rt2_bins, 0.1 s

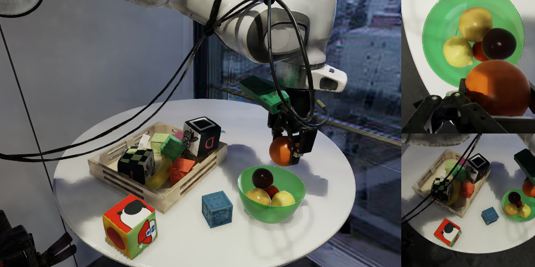R 703 -238 144, 0 0 -100, 45 89 1, 69. Camera 184 -486 492, 62 62 -48, 71 -70 0

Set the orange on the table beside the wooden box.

0 127 127 127 128 128 128 172
